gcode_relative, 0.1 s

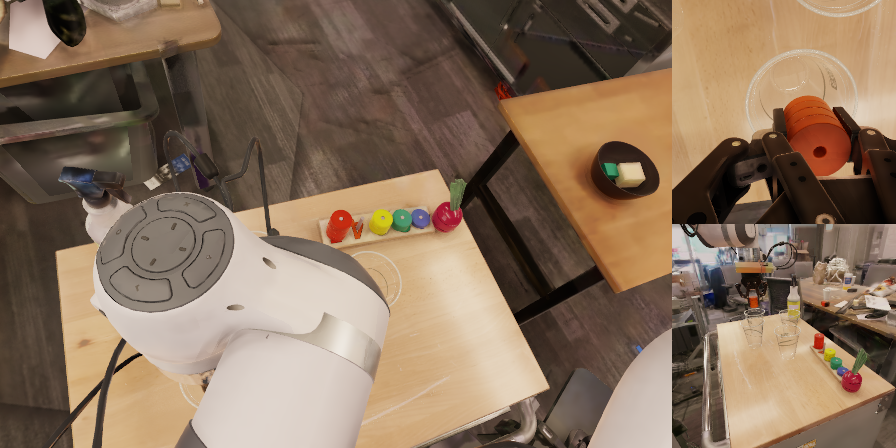R 641 238 146, 0 -1 -100, -85 52 0, 37. Camera 545 269 704, 21 -43 -87, -70 -69 17

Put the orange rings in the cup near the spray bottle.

G91 G1 X-1.0 Y0.2 Z-12.4 A0.0 B0.0 C0.0 S0.0
